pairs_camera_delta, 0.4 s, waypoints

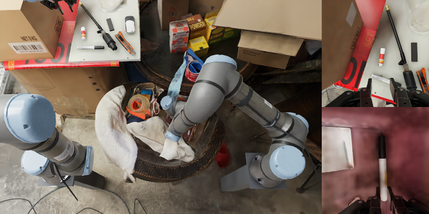R 168 132 1477, 44 51 74, 82 11 -57, 17. L -374 -386 926, -4 25 97, 95 -30 12, 35. Camera 1137, -1 -40 -92

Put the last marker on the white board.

R: position x=+7 y=+7 z=+18 rotation rx=-0.2 ry=+0.8 rz=-0.6 grip=-1 | L: position x=+0 y=+0 z=+0 grip=-1
